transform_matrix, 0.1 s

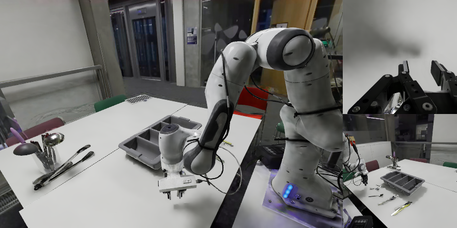R 397 319 56, -1 0 -100, 73 68 -1, 40. Camera 74 717 689, 56 -71 -42, -80 -60 -6
matrix: -0.680 0.733 -0.009 0.397 0.733 0.680 -0.003 0.319 0.004 -0.008 -1.000 0.056; gripper: 0.040

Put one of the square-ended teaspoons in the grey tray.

matrix: -0.614 0.790 -0.002 0.400 0.790 0.614 0.003 0.300 0.003 0.000 -1.000 0.061
